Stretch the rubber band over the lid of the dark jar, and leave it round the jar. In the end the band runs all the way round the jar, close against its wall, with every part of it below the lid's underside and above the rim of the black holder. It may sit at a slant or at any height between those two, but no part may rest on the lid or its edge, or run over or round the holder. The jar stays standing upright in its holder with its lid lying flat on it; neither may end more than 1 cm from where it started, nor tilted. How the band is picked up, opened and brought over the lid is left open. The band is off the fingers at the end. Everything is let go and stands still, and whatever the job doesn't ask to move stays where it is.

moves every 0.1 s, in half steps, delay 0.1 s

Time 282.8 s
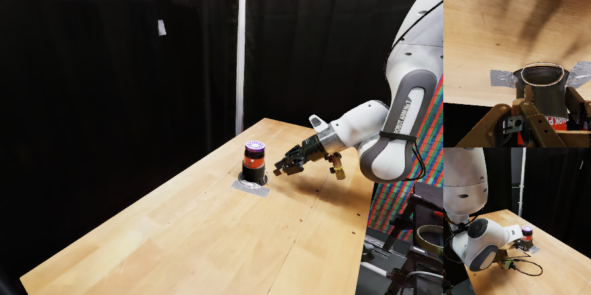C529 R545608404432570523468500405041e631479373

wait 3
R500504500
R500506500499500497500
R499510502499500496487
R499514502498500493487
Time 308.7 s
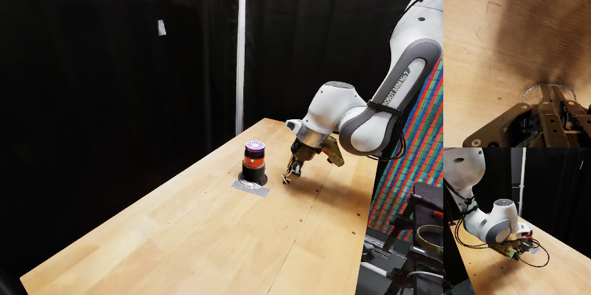C529 R555619401478597508470501405008e633470364

R491504501493504483500
R489504501494504486500
R487504500493504487500
R487504500494504492500
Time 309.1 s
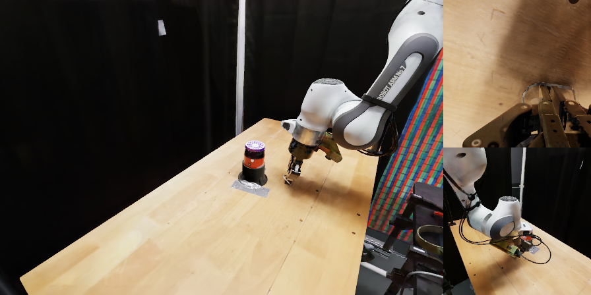C529 R557619401486599505471501404008e633470364

R488502498495506494500
R484502499496504499500
R482502498
R481502500
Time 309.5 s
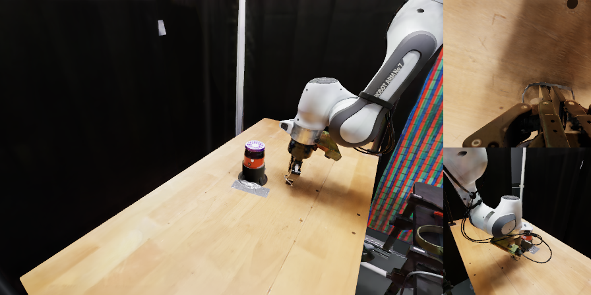C529 R558619401489599504470501405008e633470364

R481502500
R481502500
R481502500
R481502500
R481502500
R484502499
R488502498
R492504498497504501511
R495504496497504501511
R498504493497504501519
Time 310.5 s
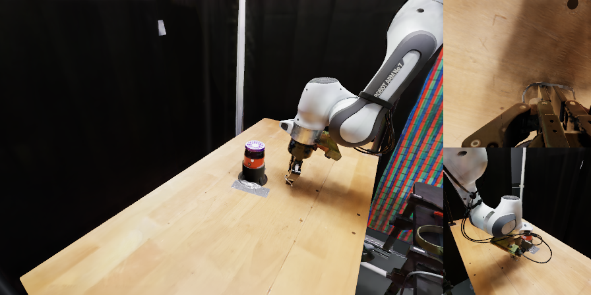C529 R559619402490599504470501405019e633470364

R495506488497502501510
R498506487497502501516
R494506486499502504507
R494506486499502504511
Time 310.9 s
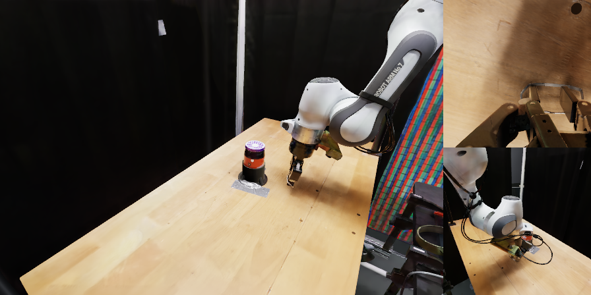C529 R560619402490599504469501405033e634470364

R490504484499502504505
R490504486
R485504487
R485504487
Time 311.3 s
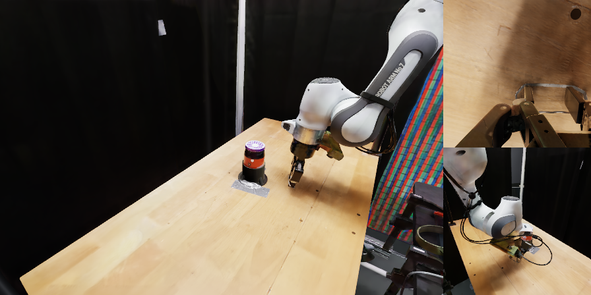C529 R560619402490599504469501405041e634470364

R485502487
R485502487
R485502487
R485502487
R485502489
R485502489
R485502489
R485502489
R482504490
R481504494500502506500
R478504495500502508500
R476504495501502509500
R476504497502502513500
R474504496503502516500
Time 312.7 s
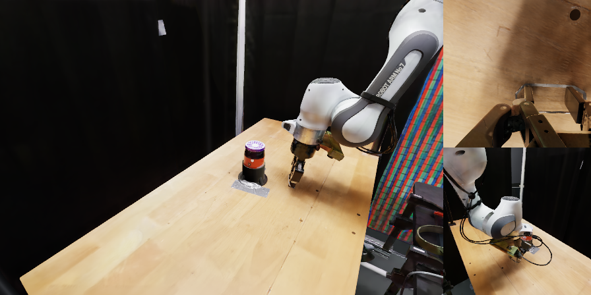C529 R561619401490599504469501405041e634469364

R471504497503500518500
R471504497505500518500
R470504497504500520500
R469504499504500520500
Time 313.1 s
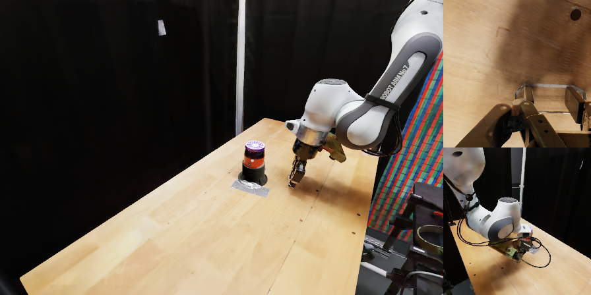C529 R561619401485599506468501405041e634469364

R469504499504500520500
R468504501504498520500
R466504500506498521500
R466504500506498521500
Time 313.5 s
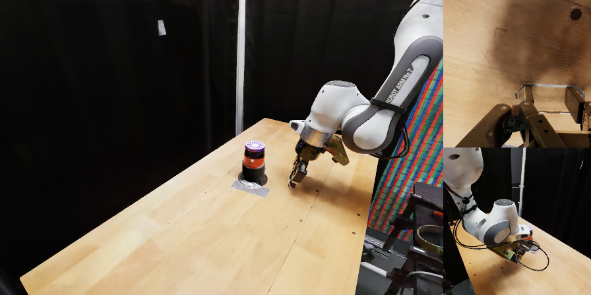C529 R560619401479597507468500405041e635469364

R466504502506498521500
R467504504507496519500
R467504506507496519500
R467504506507496519500
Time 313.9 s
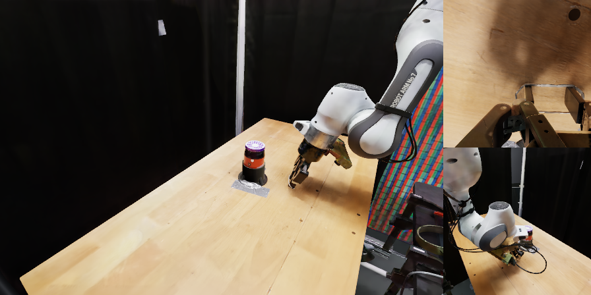C529 R560619401473596509467500406041e635470364

R466504508506496521500
R466504508508496521500
R466504508508496521500
R467504511509496519500
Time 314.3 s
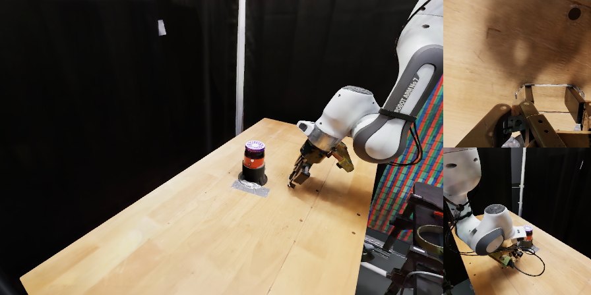C529 R559619400466594511467499406041e634470365

R467506511509496519500
R467506511509496519500
R465506512509496519500
R465506512509496519500
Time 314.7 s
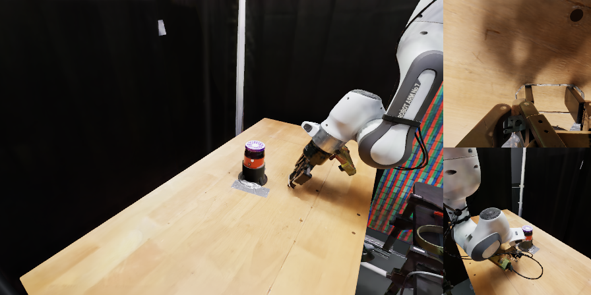C529 R559619400460591513467499406041e634472367

R465506512509496519500
R467506513509496519500
R469506513509496519500
R471506514509496519500
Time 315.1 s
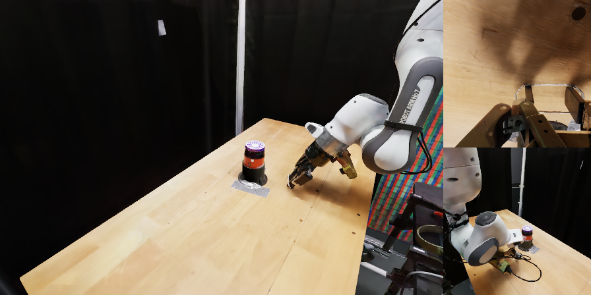C529 R558619400454588515467499405041e633474368

R471506514509498519500
R471506514507498519500
R472506514507496517500
R473506513509496518500
